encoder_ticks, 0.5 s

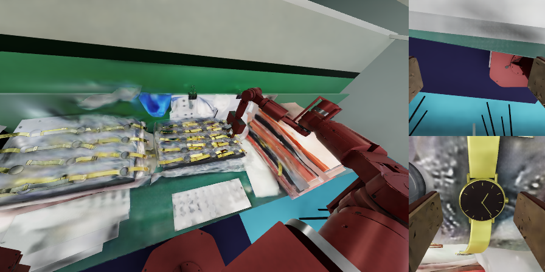R joints 1 45 24 -59 73 95 -71, 600 -520 153, 0 0 -100, 99 -16 0, 51. L joints 36 71 -64 -111 -55 138 -52, 364 415 114, -19 -2 -98, 1 -100 2, 74. Base. Head -28 50. Camera 220 -36 683, 57 -41 -72, -44 -88 15
2058,2558,2326,1382,2884,3127,1244,51,2452,2853,1323,787,1424,3621,1454,74,0,0,2048,1730,2616

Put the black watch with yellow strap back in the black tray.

2124,2498,2327,1249,2934,3222,1320,74,2452,2853,1323,787,1424,3621,1454,74,0,0,2048,1731,2616
